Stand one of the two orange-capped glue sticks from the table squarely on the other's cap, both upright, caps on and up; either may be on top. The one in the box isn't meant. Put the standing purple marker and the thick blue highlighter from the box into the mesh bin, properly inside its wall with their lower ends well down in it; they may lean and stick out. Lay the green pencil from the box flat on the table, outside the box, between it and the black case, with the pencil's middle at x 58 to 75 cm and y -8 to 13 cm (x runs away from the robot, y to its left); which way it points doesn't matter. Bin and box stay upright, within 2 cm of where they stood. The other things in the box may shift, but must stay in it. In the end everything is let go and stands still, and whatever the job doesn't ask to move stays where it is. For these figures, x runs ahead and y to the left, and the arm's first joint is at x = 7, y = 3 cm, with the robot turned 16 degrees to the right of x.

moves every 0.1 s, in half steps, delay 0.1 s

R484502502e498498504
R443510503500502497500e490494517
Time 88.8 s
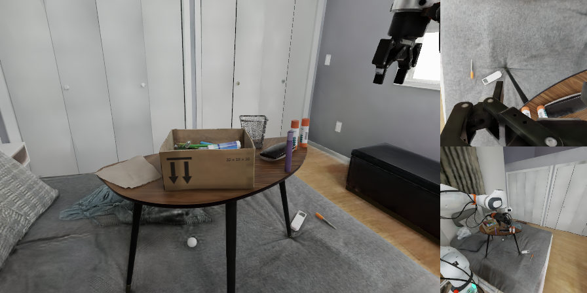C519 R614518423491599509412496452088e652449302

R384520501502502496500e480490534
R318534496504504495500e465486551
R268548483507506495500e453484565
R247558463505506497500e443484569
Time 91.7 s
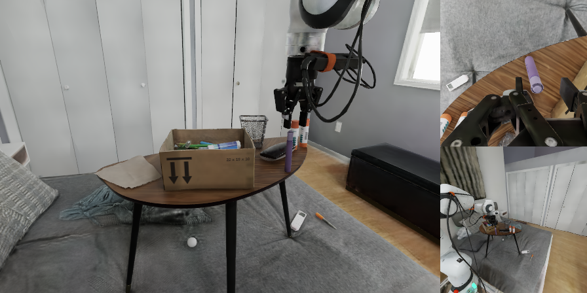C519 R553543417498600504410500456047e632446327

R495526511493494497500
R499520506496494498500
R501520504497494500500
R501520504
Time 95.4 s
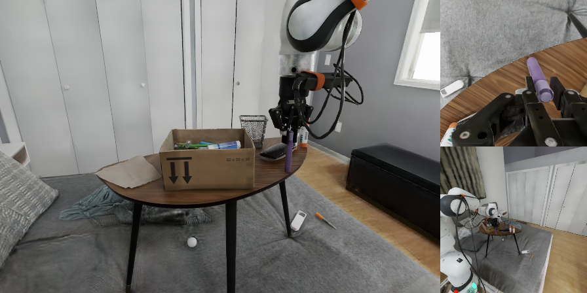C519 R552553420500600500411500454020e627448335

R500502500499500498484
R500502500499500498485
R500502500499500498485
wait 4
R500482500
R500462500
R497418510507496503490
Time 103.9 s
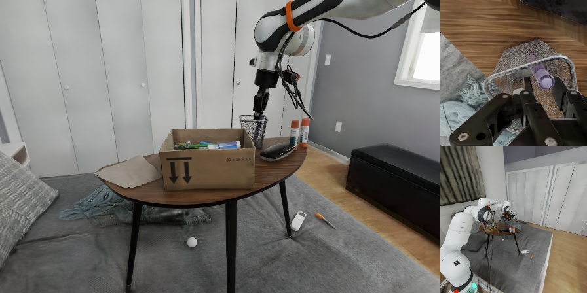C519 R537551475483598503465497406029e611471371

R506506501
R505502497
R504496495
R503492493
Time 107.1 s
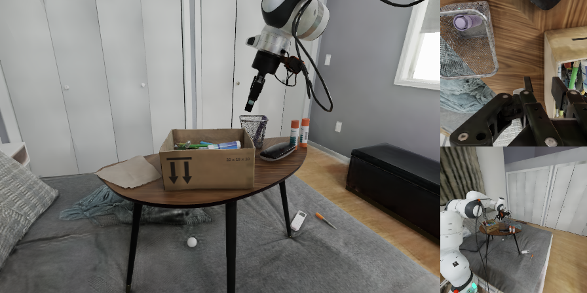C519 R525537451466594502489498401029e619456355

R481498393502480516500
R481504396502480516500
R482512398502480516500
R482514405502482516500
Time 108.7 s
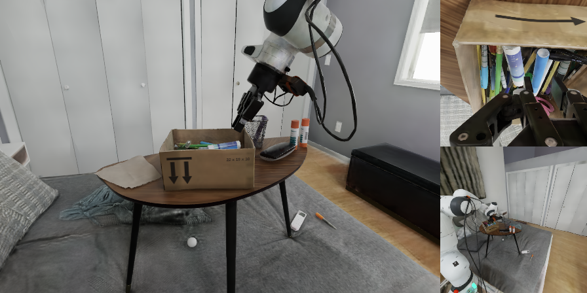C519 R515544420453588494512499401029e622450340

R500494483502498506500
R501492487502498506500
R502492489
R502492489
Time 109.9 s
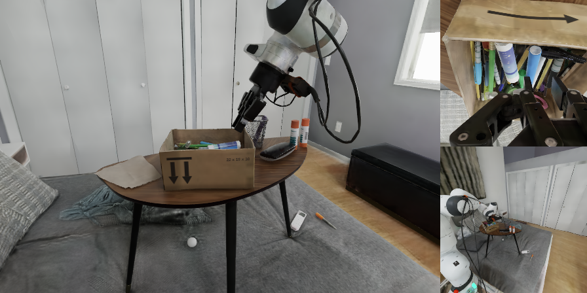C519 R515543417450587494513501401029e623449338

R497502502
R496502501
R497502502
R497502502
R497502502
R481528501
R467548499
R459562497
R458566496
R462558498
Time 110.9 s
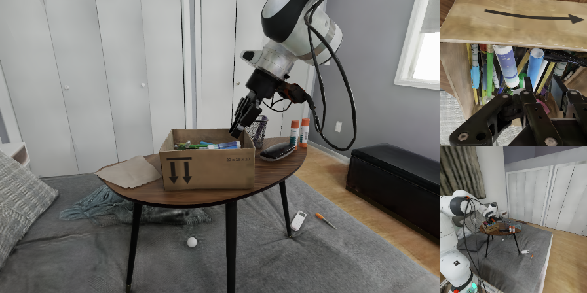C519 R512548416450587494513501401029e621450340

R467546501
R471534504
R476520504
R478514503
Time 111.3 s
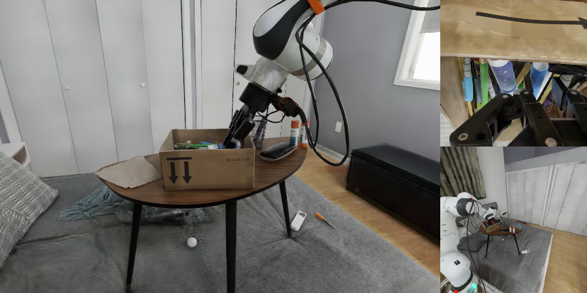C519 R509555416451587494513501401029e618452344

R478516503
R478518503
R476516504
R476516504
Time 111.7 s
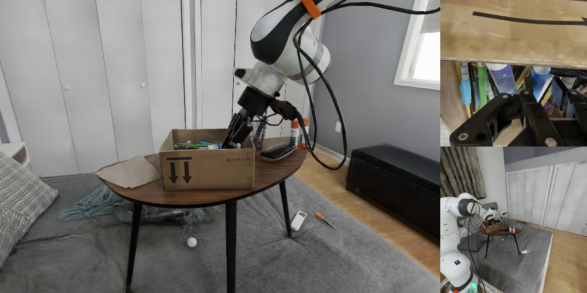C519 R508558415451587494513501401029e617453345

R476514504
R477510506
R480510507
R483510507
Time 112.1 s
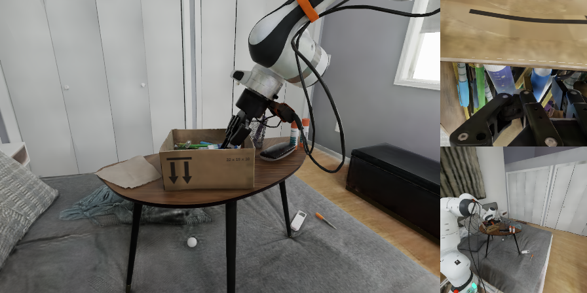C519 R506559415451587494513501401029e616453346

R483510507
R485510506
R486510508
R490508507
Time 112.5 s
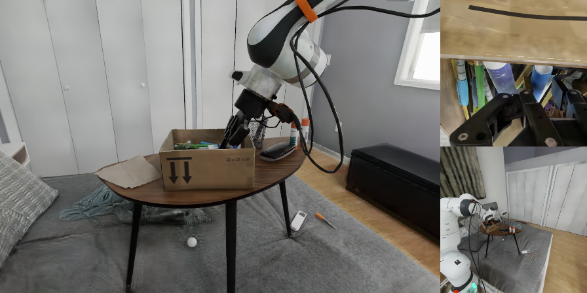C519 R505559415450587494513501401029e616454346

R493508507
R497508507
R500508507
R502506506
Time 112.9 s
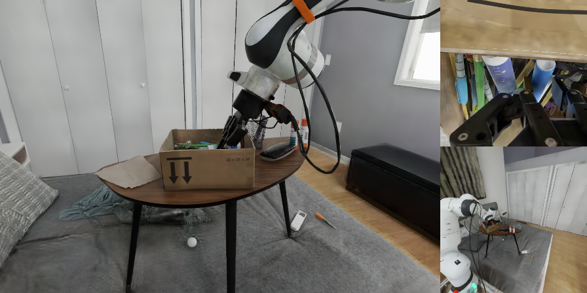C519 R504559415450586494514501401029e615454347

R503506508
R505506507
R505506507
R505506507
R505506507
R505506507
R505506507
R505506507499502498472
R505506507499502498472
R506506508499502498475
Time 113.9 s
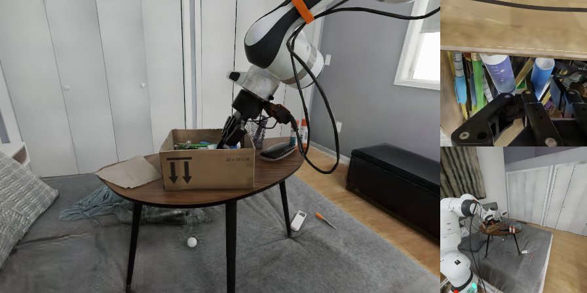C519 R503559415450586494513501401021e615454347

R508508501498500497484
R509506499498500497485
R509506499498500497485
R509506499
R509506499
R509506499
R509506499
R509492499
R509478499
R515442507505490487490
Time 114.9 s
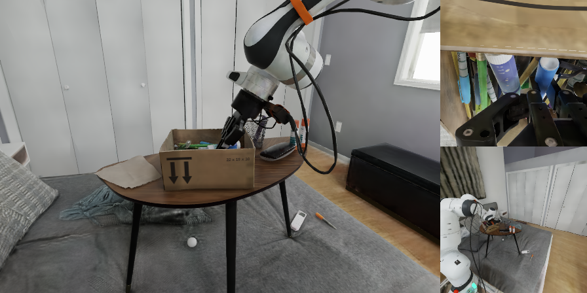C519 R503559416449586494512501401016e615455348

R519408516511482478490
R522374524517474468490
R523354526519472467490
R527354528522472465490
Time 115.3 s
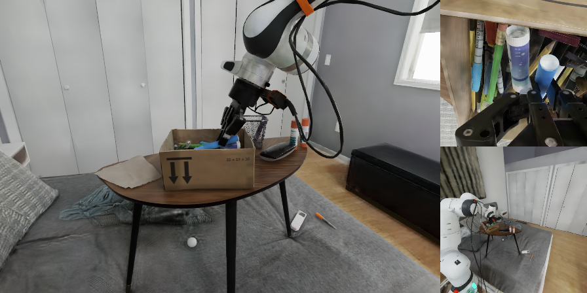C519 R505551420459591495522505403016e615454348

R530362528521472463490
R536384541522472462490
R538400551522470462490
R538426568521472463490
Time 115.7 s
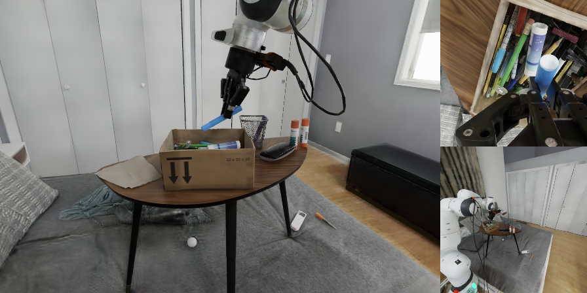C519 R509534426476597501537511408016e615455348

R538446578519470465490
R527464566513476474490
R528472568513476474490
R529472570513476474490
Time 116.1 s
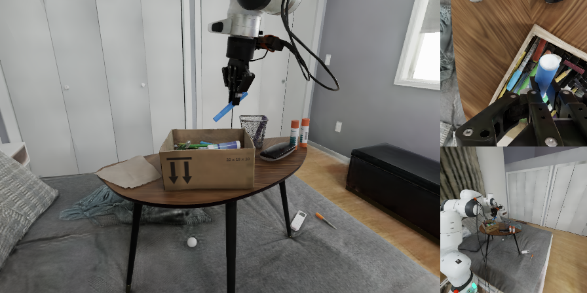C519 R515529438490599509550513414016e612458352

R529470563513476474490
R530466567513476474490
R533464572515474472490
R530464564514478475490
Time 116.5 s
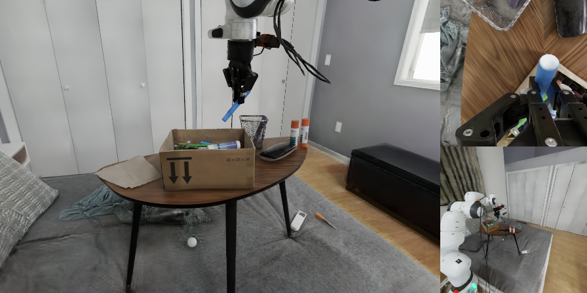C519 R519530449501599515560512421016e608462358

R533464567515476472490
R535464571516476471490
R532464563513478474490
R533462567515478472490
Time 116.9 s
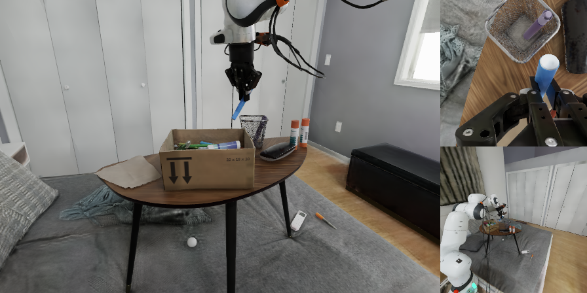C519 R525529461511597524569510429016e604467362

R532462566513478474490
R531460561514478475490
R520462539509484481490
R517460532508488484490
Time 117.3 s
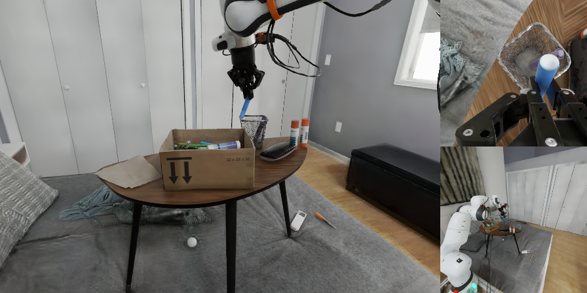C519 R529529472518593531577506437016e602471366

R516458526508488484490
R516458523508490484490
R515460518507490485490
R515460514506492488490
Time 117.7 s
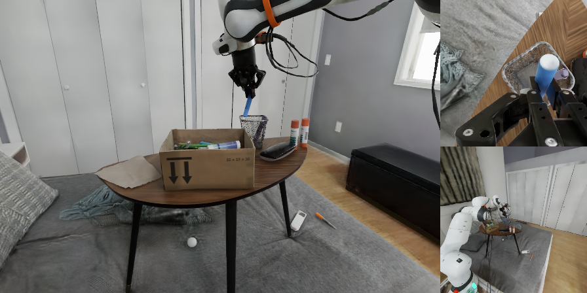C519 R531529477522591536581504441016e600473367

R514460512505492489490
R512460511505494489490
R511460509505494489490
R510460510506494491490
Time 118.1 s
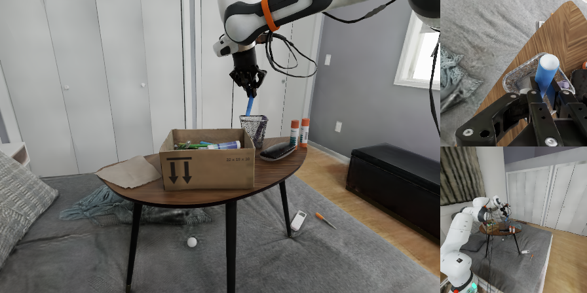C519 R533529481524589538582502444016e600475368

R508462504504496492490
R506462498503496493490
R504460495504498495490
R504460492
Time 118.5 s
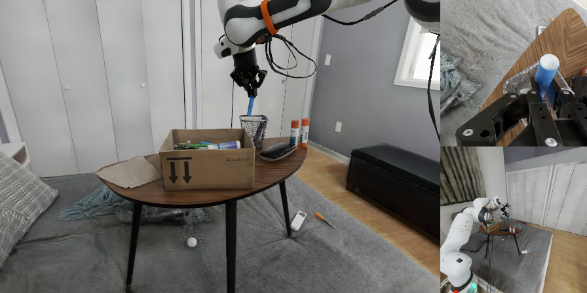C519 R534529483525588540583501445016e599476369

R503460490
R503460490
R505464489
R505474489
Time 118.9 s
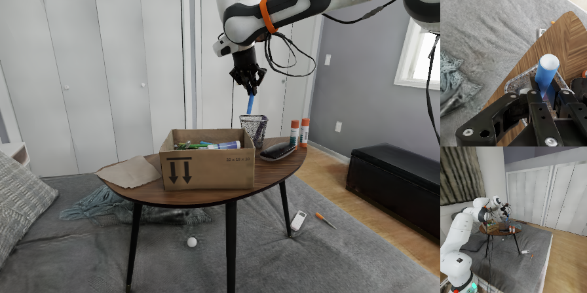C519 R533527483526588541584501445016e599476369

R509484491
R508494494
R508500497
R505504497
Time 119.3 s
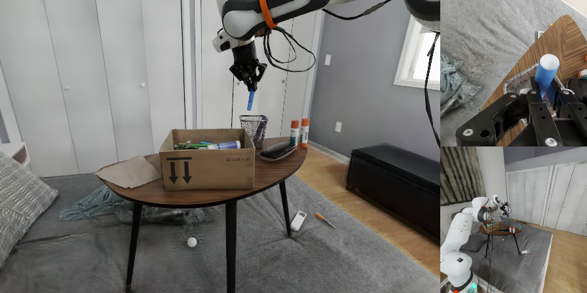C519 R534524482527587541584500445016e598475368

R502504496
R502504496
R502504496
R502504496
hold
